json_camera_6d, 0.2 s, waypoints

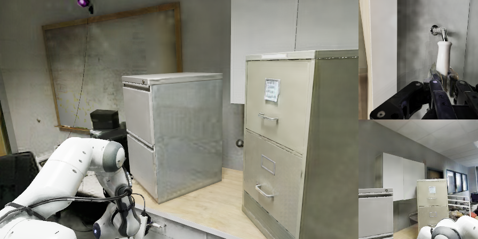R -145 560 1280, 61 23 76, -18 97 -15, 12. Camera 753, -4 -97 -24
{"arm": {"position": [-0.145, 0.560, 1.280], "rotation": [0.772, 0.044, -0.635, -0.181, 0.972, -0.153], "gripper": 0.012}}

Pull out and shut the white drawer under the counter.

{"arm": {"position": [-0.162, 0.566, 1.247], "rotation": [0.767, 0.046, -0.640, -0.179, 0.973, -0.143], "gripper": 0.000}}
